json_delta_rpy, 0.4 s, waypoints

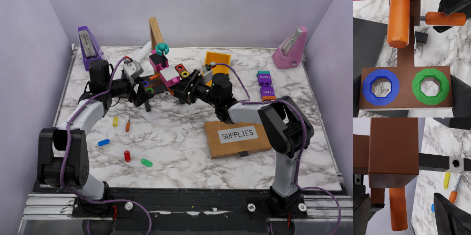R 399 62 156, 53 84 -12, 13 -22 -97, 52. L 388 159 178, 49 -83 -28, -86 -50 -2, 70. Camera -175 60 936, 50 -1 -87, 0 -100 1

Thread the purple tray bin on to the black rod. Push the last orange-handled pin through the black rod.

{"right": {"position": {"x": -8.7, "y": -18.4, "z": 7.0}, "rotation": {"roll": 0.5, "pitch": -1.1, "yaw": 0.1}, "grip": 0.63}, "left": {"position": {"x": 2.3, "y": 2.3, "z": 0.0}, "rotation": {"roll": 0.1, "pitch": 0.1, "yaw": 1.2}, "grip": 0.69}}
